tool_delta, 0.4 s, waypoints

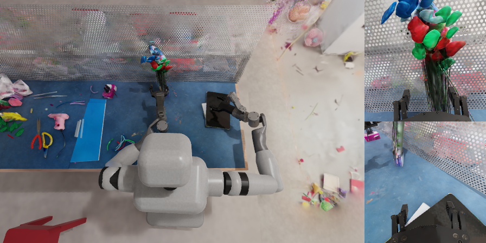R 209 1060 522, -71 37 60, 65 0 76, 71. L -127 989 594, -11 -8 99, 99 6 11, 72. Camera 1192, 1 94 35, 100 -1 0

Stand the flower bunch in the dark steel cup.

R500500500500500500501 L508487490496500500501
